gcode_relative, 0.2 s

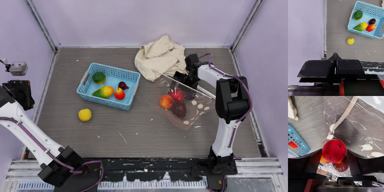R 366 -172 46, 17 30 -94, -31 -89 -34, 88. L 190 434 301, 68 6 -73, 3 -100 -6, 0. Camera -181 16 943, 52 -1 -86, -1 -100 0

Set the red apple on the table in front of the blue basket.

T1 G91 G1 X0.1 Y0.0 Z0.0 A-0.1 B0.5 C0.0 S59.0
